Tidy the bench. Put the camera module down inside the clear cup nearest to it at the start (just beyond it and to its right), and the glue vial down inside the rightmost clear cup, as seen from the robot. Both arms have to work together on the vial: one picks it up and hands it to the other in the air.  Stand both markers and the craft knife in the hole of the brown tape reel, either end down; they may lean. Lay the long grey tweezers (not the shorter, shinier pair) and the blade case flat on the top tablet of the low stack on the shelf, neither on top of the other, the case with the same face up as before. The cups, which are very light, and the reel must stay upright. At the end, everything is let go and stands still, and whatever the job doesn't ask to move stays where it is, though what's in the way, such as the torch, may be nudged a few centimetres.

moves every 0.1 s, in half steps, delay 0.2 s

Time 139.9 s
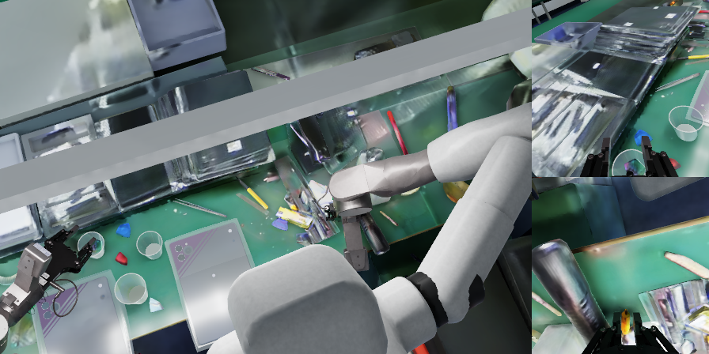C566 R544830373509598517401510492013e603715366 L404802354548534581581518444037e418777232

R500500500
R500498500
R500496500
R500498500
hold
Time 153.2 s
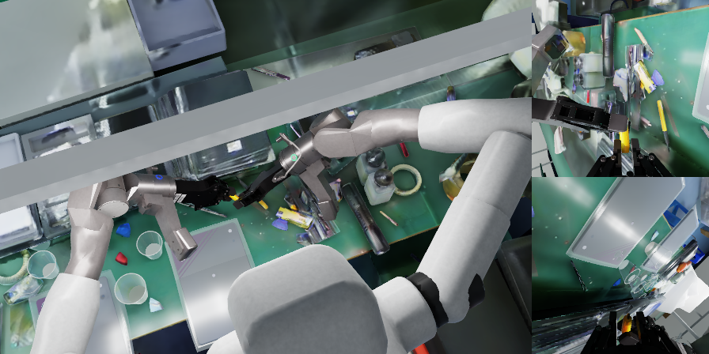C566 R484793368429566473473440425025e599712367 L482792373580558519448581472011e411763283

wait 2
R512496499
R523492499
R542486502483512493500
R554480501467522490500
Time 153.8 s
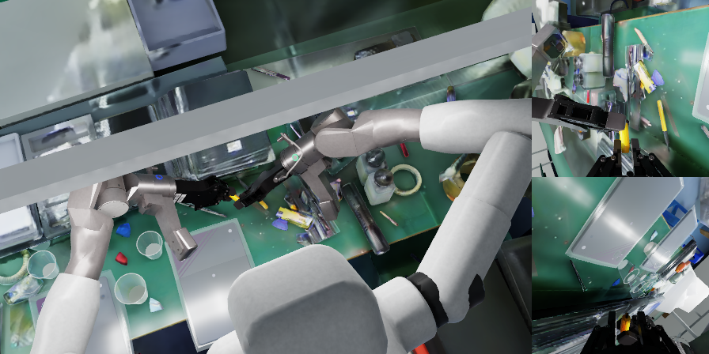C566 R486792368429565473473440425025e602712366 L482792373580558519448581472011e411763283

R563478505457530487500
R569478506450534483500
R579476509450534483500
R583474509451532486500
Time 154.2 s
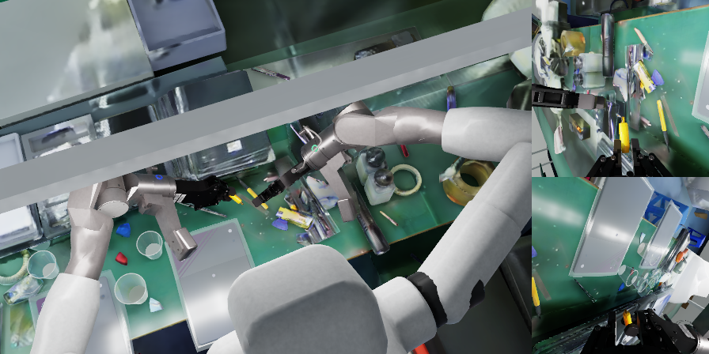C566 R498787367430563466454424454025e611714359 L482792373579558519448581472011e411763283

R576476510457530487500
R568478508461528489500
R545484505474520493500
R527494505487512495500
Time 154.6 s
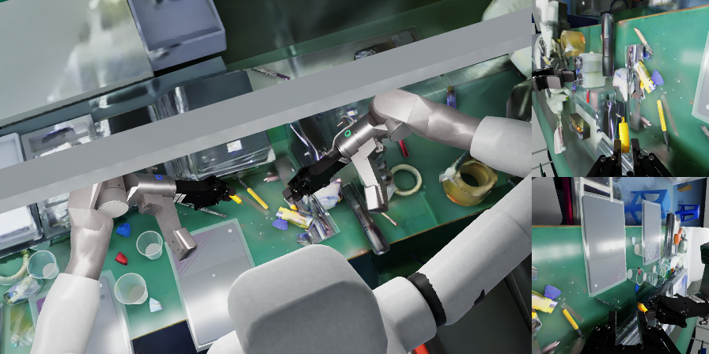C566 R514782368428558460440421493025e619717351 L482792373579558519448581472011e411763283

R512496502492506498500
R506500501
hold
hold
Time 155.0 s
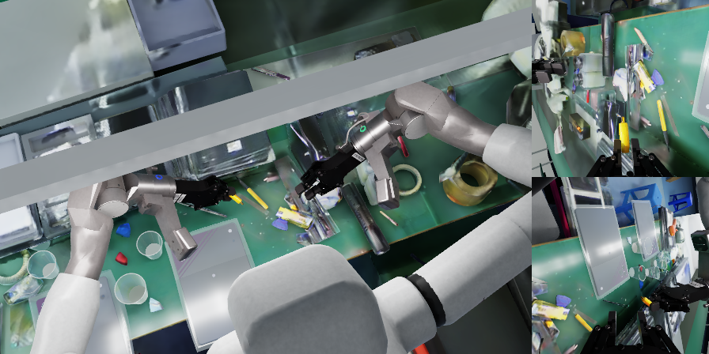C566 R517781368427556461438421502025e623719347 L482792373579558519448581472011e411763283

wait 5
L494502499502500505490
L487506495505498512490
L466514487509496527490
L450522479512496538490
